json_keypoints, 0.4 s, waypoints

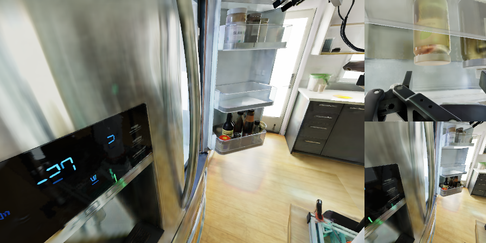R 417 -403 759, 85 -21 -48, 26 96 3, 88. Camera 322 455 607, 52 -74 -43, -82 -57 -3
{"arm": {"points": [315.1, -377.4, 816.9, 403.1, -455.1, 757.5, 431.3, -351.1, 761.0]}}

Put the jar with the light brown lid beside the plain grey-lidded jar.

{"arm": {"points": [332.2, -394.9, 815.7, 418.3, -475.0, 757.0, 447.2, -371.5, 756.5]}}
